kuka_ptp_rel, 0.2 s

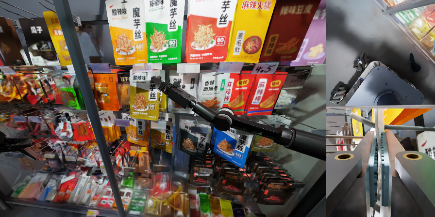R joints 5 51 -92 87 -22 16, 611 33 443, 51 75 42, 85 -50 -13, 2. L joints -55 -3 -110 76 -126 119, 344 490 197, 29 -1 -96, 60 -78 19, 84. Torso joints 81. Base. Camera 93 -1 503, 93 0 -38, -1 -100 -1

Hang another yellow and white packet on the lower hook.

R: PTP_REL {A1 0.75, A2 -1.62, A3 -4.00, A4 6.75, A5 0.44, A6 -5.49}
R: GRIP(0.0)
